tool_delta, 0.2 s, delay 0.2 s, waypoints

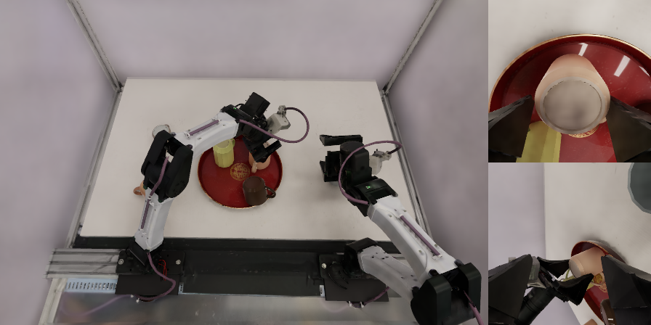R 246 757 484, 5 51 86, 12 85 -52, 87. L 51 863 557, 46 86 20, 40 0 -92, 86. Camera 939, 0 86 50, 100 0 0

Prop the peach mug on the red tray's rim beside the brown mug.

R499500500500500499500 L497504515499500501471
